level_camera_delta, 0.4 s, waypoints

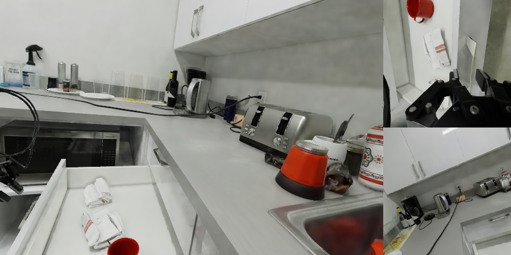R -487 410 513, 59 78 21, -72 63 -30, 36. Camera 222, 4 23 97, 99 -16 0

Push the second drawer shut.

R495562527512499476499
